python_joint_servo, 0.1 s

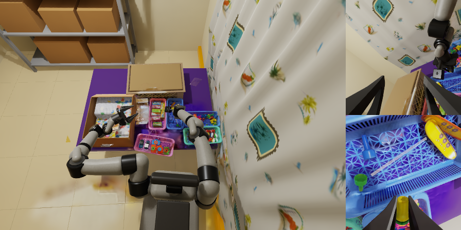R joints -78 -12 -111 -36 56 34 -31, 560 -10 83, 26 -4 -96, 95 -14 26, 15. L joints -36 92 -52 -102 28 -67 -9, 414 265 362, 55 -83 8, -54 -42 -73, 52. Camera -118 8 1329, 48 2 -88, 9 -100 2
right.servo_j([-1.362, -0.202, -1.938, -0.627, 0.973, 0.588, -0.545])
right.gripper.move(0.015)
left.servo_j([-0.622, 1.610, -0.904, -1.782, 0.485, -1.169, -0.152])
left.gripper.move(0.052)

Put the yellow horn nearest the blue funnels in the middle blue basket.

right.servo_j([-1.253, -0.299, -1.937, -0.498, 0.901, 0.573, -0.545])
right.gripper.move(0.010)
